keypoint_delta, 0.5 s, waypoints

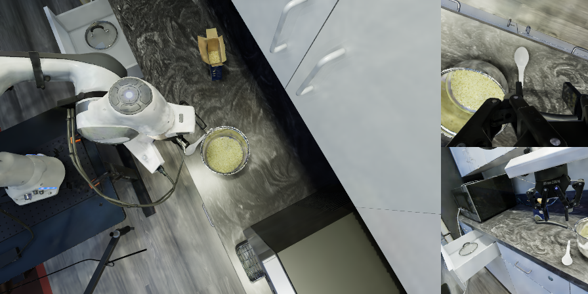R -139 711 181, 5 100 3, -72 1 70, 52. Camera 897, 0 98 21, 100 0 0

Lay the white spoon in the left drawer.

R488507495503502503496499508
